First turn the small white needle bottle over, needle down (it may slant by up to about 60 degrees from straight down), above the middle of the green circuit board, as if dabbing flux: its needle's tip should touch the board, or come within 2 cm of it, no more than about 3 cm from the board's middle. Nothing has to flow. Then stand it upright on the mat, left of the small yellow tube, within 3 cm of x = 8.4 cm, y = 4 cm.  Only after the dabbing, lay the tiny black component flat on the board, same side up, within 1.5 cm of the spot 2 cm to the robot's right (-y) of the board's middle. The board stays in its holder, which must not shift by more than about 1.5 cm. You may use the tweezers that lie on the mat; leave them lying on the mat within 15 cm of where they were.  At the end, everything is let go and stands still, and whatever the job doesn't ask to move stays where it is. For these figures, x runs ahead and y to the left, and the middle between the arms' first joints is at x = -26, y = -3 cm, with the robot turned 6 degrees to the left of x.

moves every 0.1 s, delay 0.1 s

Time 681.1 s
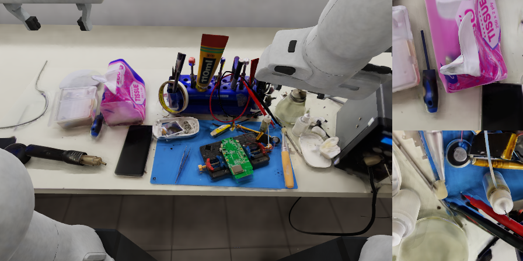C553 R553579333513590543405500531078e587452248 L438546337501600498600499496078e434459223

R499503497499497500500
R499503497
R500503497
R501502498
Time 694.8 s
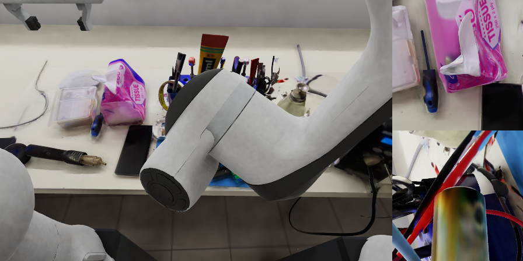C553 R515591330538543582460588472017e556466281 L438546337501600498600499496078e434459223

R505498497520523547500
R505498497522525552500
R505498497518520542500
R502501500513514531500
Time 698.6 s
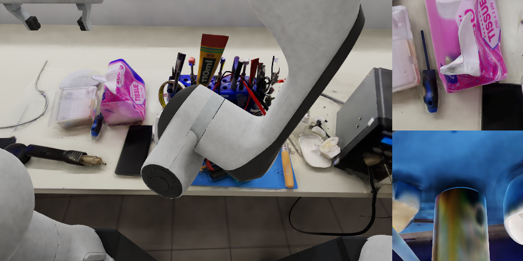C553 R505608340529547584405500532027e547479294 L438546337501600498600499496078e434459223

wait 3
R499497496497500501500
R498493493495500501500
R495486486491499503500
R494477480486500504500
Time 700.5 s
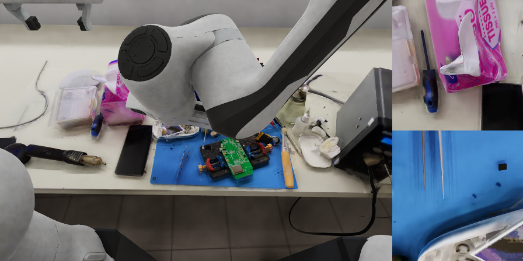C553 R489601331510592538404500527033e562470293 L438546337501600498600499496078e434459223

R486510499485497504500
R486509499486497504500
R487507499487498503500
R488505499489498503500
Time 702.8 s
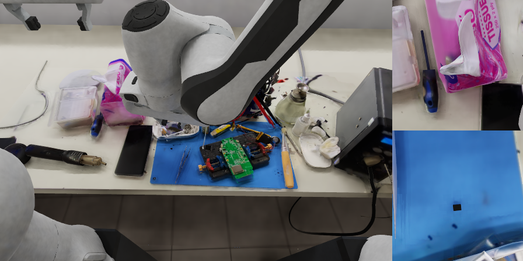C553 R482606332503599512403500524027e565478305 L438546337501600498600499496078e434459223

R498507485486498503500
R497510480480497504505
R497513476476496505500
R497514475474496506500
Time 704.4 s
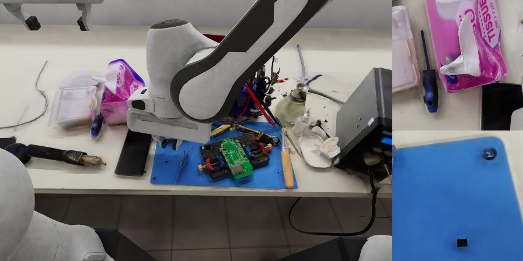C553 R480616321493596473402498520020e573493319 L438546337501600498600499496078e434459223

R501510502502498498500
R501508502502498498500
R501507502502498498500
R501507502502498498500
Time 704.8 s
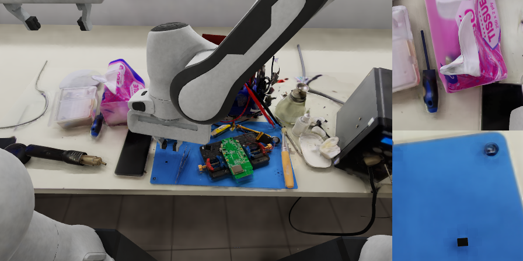C553 R480617321493596472402498520020e572494320 L438546337501600498600499496078e434459223

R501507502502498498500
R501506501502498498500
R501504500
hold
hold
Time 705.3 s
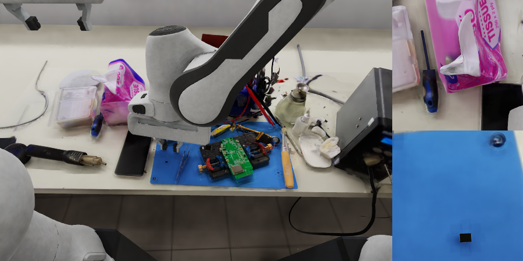C553 R480619321494596474402499518020e571495320 L438546337501600498600499496078e434459223

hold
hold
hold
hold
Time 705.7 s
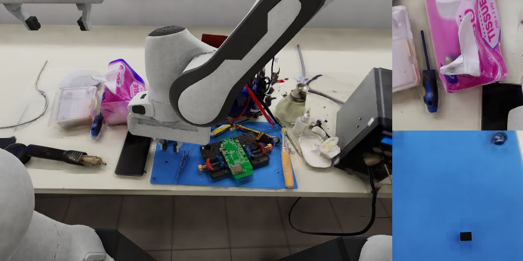C553 R480619321495596474402499518020e571495320 L438546337501600498600499496078e434459223

hold
R499496496
R498492492500499499500
R496490484
R495488479500498500500
R496488477501498500500
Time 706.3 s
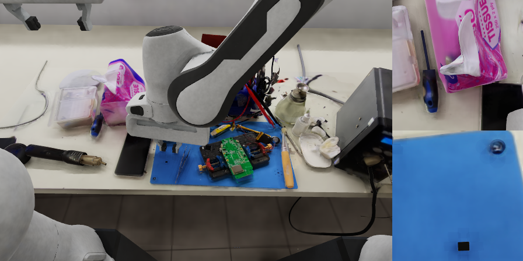C553 R479619319495596474401500517020e570495320 L438546337501600498600499496078e434459223

R499490483
R502494486
R502496489
R502498489
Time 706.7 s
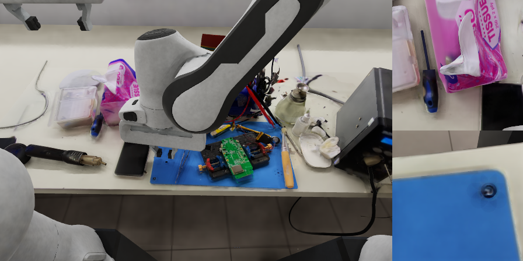C553 R477618315496596473401500515020e569494319 L438546337501600498600499496078e434459223

R502499488
R502499490
R502502493
R502504495
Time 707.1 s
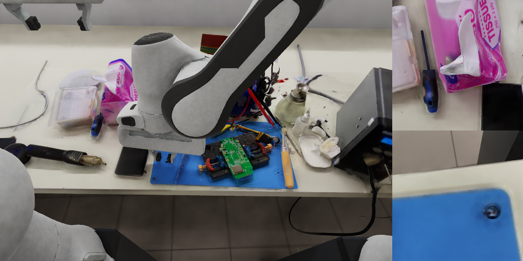C553 R477618312497596473401501515020e568494319 L438546337501600498600499496078e434459223

R502503497
R502502497
R501500497
R501499498
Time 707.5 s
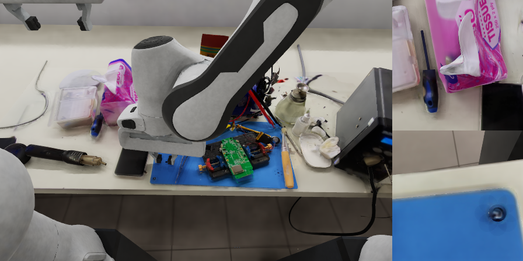C553 R477619312498596474401502515020e567494318 L438546337501600498600499496078e434459223

R501499498
R501499498
R502499498
R502499498
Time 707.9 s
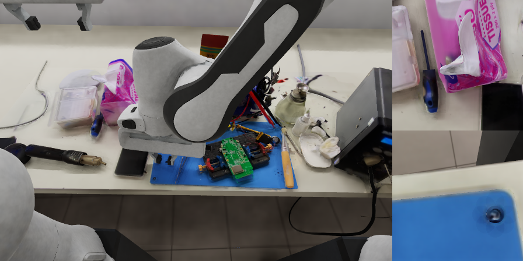C553 R477620311496596474401500515020e567494318 L438546337501600498600499496078e434459223

R502498499
R502497500
R501497501
R501498501
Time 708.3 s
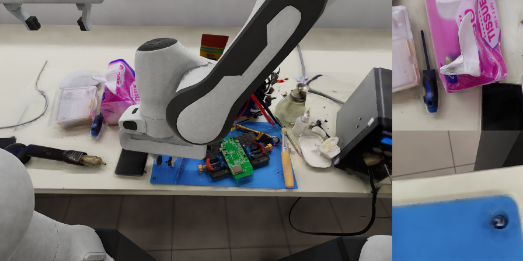C553 R477619311496596474401500515020e567494318 L438546337501600498600499496078e434459223

hold
hold
hold
hold
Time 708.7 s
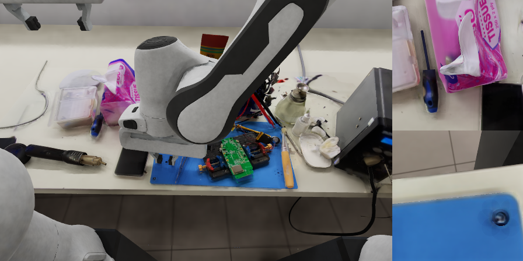C553 R478619311496597475401500515020e567493318 L438546337501600498600499496078e434459223

R499502500
R499503499
R499504499
R499504499
R498504500
R498504500
R498504500
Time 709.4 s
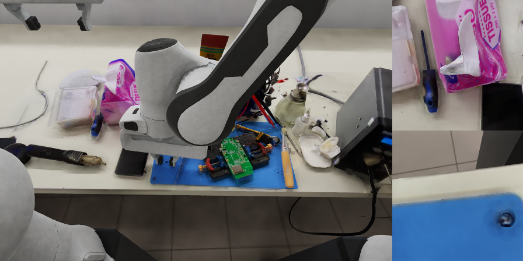C553 R478620311496597475401500515020e567493317 L438546337501600498600499496078e434459223

R498504500
R497504500
R497505500
R497504500
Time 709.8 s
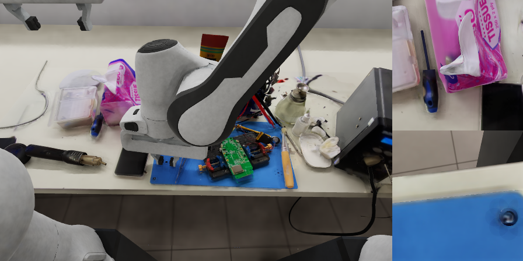C553 R478620311497597475401500515020e566493317 L438546337501600498600499496078e434459223

R497504500
R497503500
R497503500
R497503500
R497503500
R497503500
R497502501
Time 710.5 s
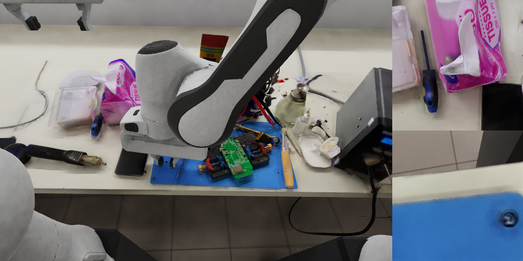C553 R478621311496597475401500515020e566493318 L438546337501600498600499496078e434459223

R497504501
R497505501
R497505501
R497505501
R497505501
R497505501
R497505501
R497505501
R497505501
R497505501
R497505501499500500486
R497505501499500500486
R497506500
R499506499
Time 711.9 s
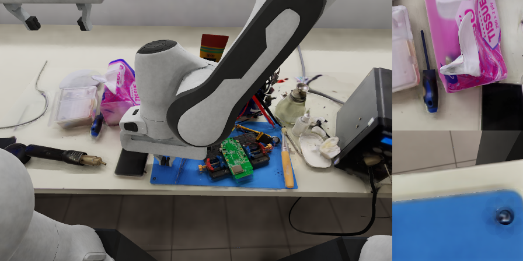C553 R477620311496597475401500516004e566493318 L438546337501600498600499496078e434459223

R499506499
R500506499
R500506499
R500506499
R500506499
R500506499
R500506499
R500506499
R500506499
R500506499
R500500499
R500495499
R504482499
R508469499
R524458499
R541450499
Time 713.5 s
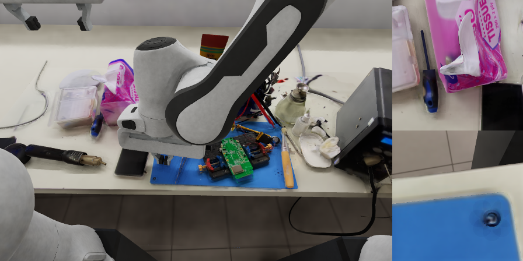C553 R476618311494597475401499516004e568492317 L438546337501600498600499496078e434459223

R557457499
R566466498500497497500
R566477496500497496500
R565484494500497497500
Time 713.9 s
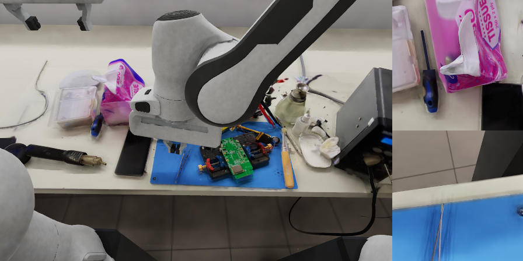C553 R489608313493596474402498518004e580484314 L438546337501600498600499496078e434459223

R563488494501497497500
R562490495501497498500
R563493495501497498500
R563495495
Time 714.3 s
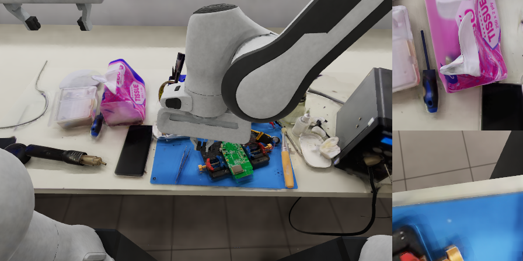C553 R502607313494596473401499517004e589479311 L438546337501600498600499496078e434459223

R556496494
R551500493
R545502492
R540503492501498498500
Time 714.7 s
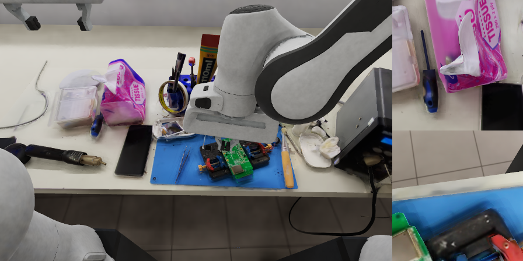C553 R516607313494596473401499517004e597475307 L438546337501600498600499496078e434459223

R531502493502498498500
R526505495502497498500
R522508496502497498500
R520508497502497498500
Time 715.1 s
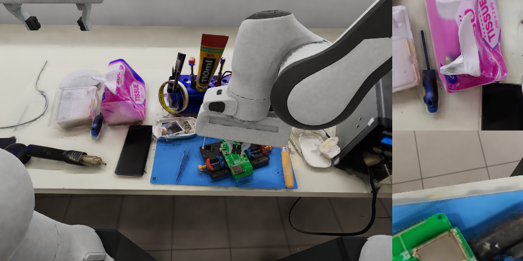C553 R521609312494596473402499518004e598474306 L438546337501600498600499496078e434459223

R516509497502497498500
R512508496502497498500
R509509496501497498500
R508507496
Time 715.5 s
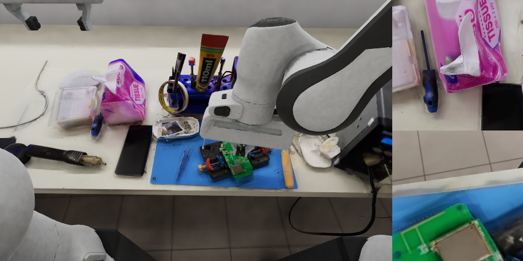C553 R523612312494596473401499517004e598474306 L438546337501600498600499496078e434459223

R507507497
R506507498
R506505498
R505503498
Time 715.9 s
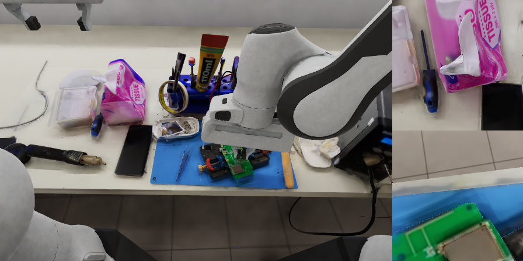C553 R524614312495596474401499515004e596475307 L438546337501600498600499496078e434459223

R504501499
R504501499
R504501499
R503500499
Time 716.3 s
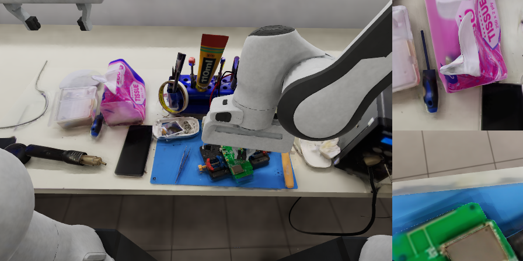C553 R525615312496596474401500515004e596475307 L438546337501600498600499496078e434459223

R503500499
R502499499
R502499499
R502499499
R502499499
R502499499
R502499499
R502499500
R502499500
R502499500
hold
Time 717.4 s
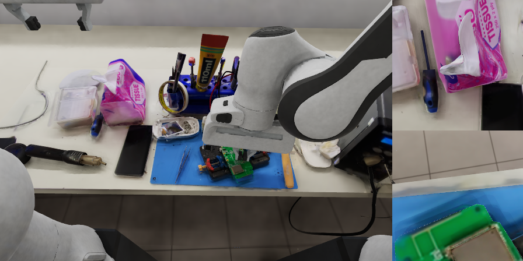C553 R525615311496596474401500515004e596475307 L438546337501600498600499496078e434459223

hold
hold
hold
hold
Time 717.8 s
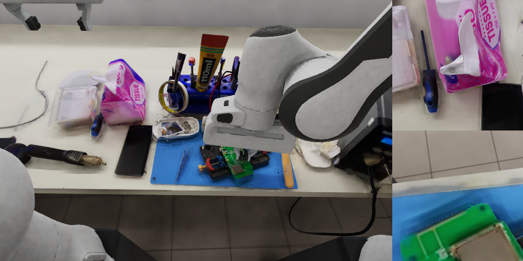C553 R525614311497597474401501515004e595475307 L438546337501600498600499496078e434459223

hold
R499501500
R499502500
R499504500
R499505500
R499504501
R498503502
R498502502
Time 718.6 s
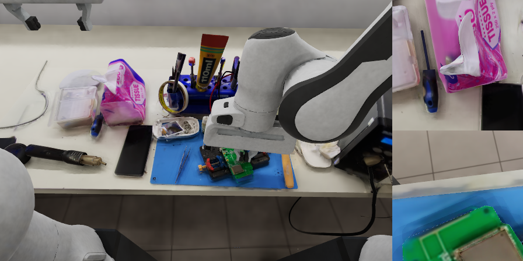C553 R526615311498596474401501515004e595475307 L438546337501600498600499496078e434459223

R498502502
R498502502
R497502502
R497502502
R497502501
R498501500
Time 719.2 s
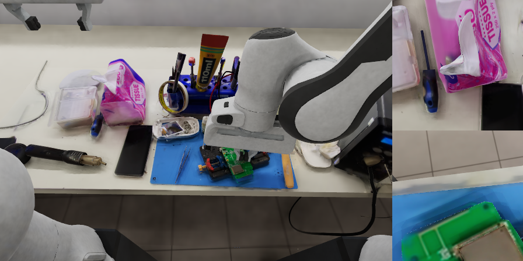C553 R526615312497597474401501515004e594475307 L438546337501600498600499496078e434459223

R498501500
hold
R499501500500500501510
R500501500500500501510
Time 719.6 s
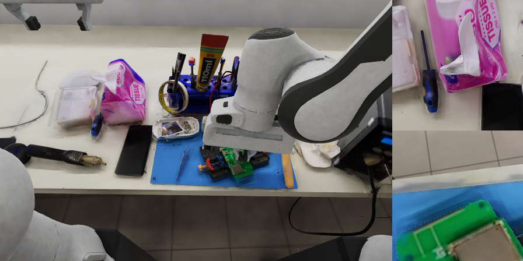C553 R525615312497597474401501515005e595475308 L438546337501600498600499496078e434459223

R500500499500500501506
R501500499
hold
hold
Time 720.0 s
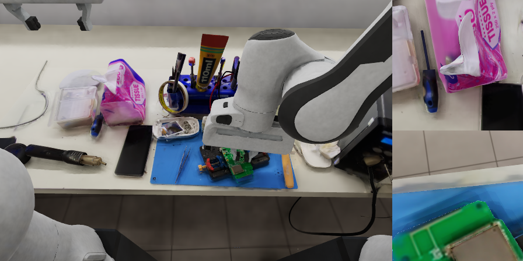C553 R525616311496597474401500515013e595475308 L438546337501600498600499496078e434459223

R501494500
R501489500
R502477503503500499540
R503467505507500498540
R508460510514500496540
R513457515520499493529
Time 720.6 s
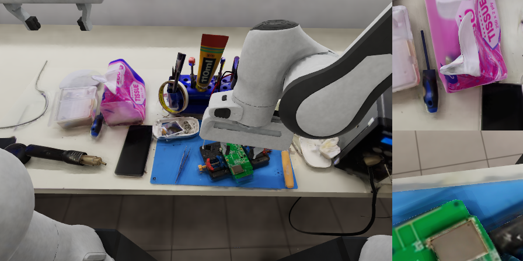C553 R522609314492597478401496516061e596472303 L438546337501600498600499496078e434459223

R515463514521500492516
R516469511520500492505
R516480505514501493500
R515489501509501494500
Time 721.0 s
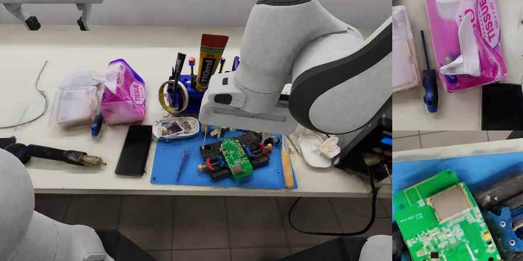C553 R523600318496600495401496514077e592463291 L438546337501600498600499496078e434459223

R513495499505501495500
R510498498503501497500
R508498498502501498500
R507498498
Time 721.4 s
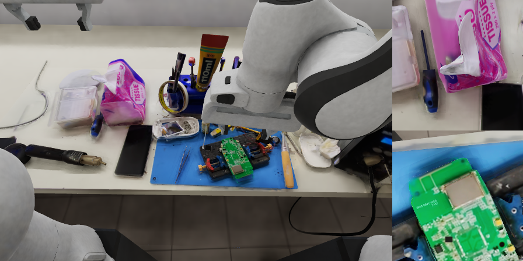C553 R525599318498600499401498514077e589460286 L438546337501600498600499496078e434459223

R506498498
R504498499
R502499500
hold
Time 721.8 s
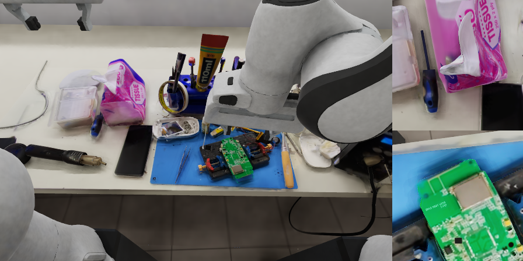C553 R526599318500600500401500515077e588459284 L438546337501600498600499496078e434459223

hold
hold
hold
hold
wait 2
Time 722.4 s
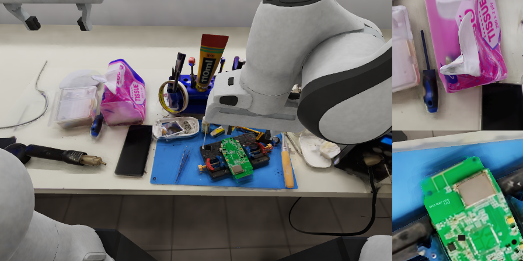C553 R527599318500600501401500515077e588458282 L438546337501600498600499496078e434459223

hold
hold
hold
hold
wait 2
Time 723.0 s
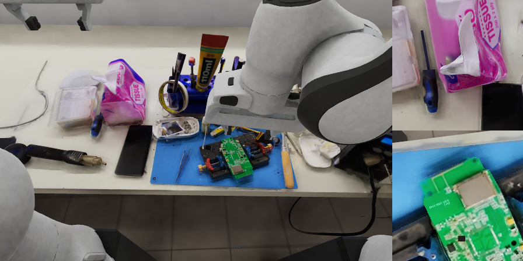C553 R526599318500600501401500515077e588458283 L438546337501600498600499496078e434459223

hold
hold
hold
hold
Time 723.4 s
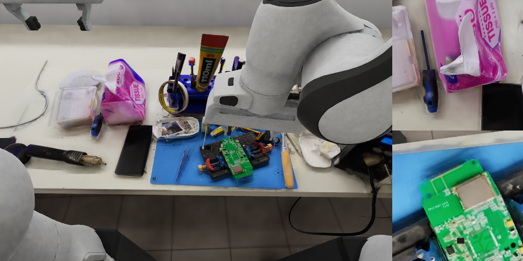C553 R526599318500600500401500515077e588459283 L438546337501600498600499496078e434459223

done
